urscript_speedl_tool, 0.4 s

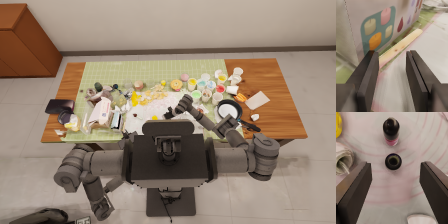R 0 1156 594, -18 92 34, 88 0 47, 36. L -346 1237 501, -49 36 79, 83 -8 55, 20. Camera 1255, -1 88 47, 100 2 0

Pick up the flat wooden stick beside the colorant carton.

speedl(in_tool([0.000, 0.000, 0.000, 0.00, 0.00, 0.00]), a=5) # right
rq_move(139) # right
speedl(in_tool([-0.016, -0.031, -0.046, 0.00, 0.00, 0.00]), a=5) # left
rq_move(189) # left
